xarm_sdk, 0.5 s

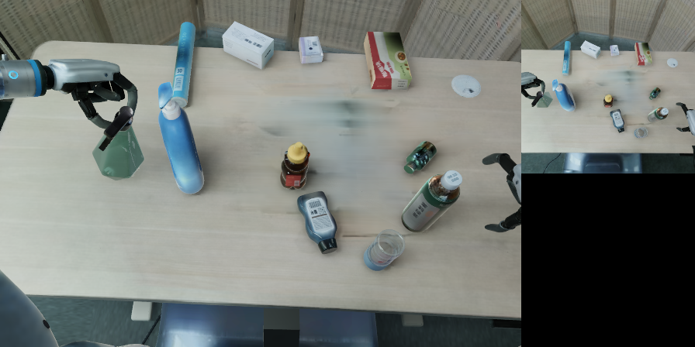R 339 -358 195, 26 62 -74, 93 6 37, 102, tips -50 64 131, -57 155 130, -60 81 85, -71 68 75, -75 71 47. L 418 301 244, -46 -52 -72, 84 -51 -17, 28, tips -11 93 117, 4 120 138, 8 93 80, 28 73 79, 50 83 86. Camera 13 23 848, 46 3 -89, 7 -100 0
right.set_servo_cartesian([338.6, -358.4, 195.1, 153.6, -34.1, 108.9])
right.set_gripper_position(850)
right.move_thumb(-49.5, 63.9, 131.0)
right.move_index(-57.3, 154.6, 129.9)
right.move_middle(-59.8, 80.9, 84.8)
right.move_ring(-70.6, 68.2, 75.4)
right.move_little(-74.7, 71.1, 46.7)
left.set_servo_cartesian([418.1, 300.9, 244.5, -166.8, 42.4, 67.9])
left.set_gripper_position(244)
left.move_thumb(-11.5, 92.8, 116.7)
left.move_index(4.2, 119.8, 137.6)
left.move_middle(7.7, 93.1, 79.7)
left.move_ring(27.7, 73.1, 79.1)
left.move_little(49.5, 83.3, 85.7)

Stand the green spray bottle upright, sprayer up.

right.move_thumb(-49.6, 63.8, 131.1)
left.set_servo_cartesian([432.7, 333.0, 249.7, -167.3, 52.6, 85.5])
left.set_gripper_position(0)
left.move_thumb(-11.5, 92.7, 116.8)
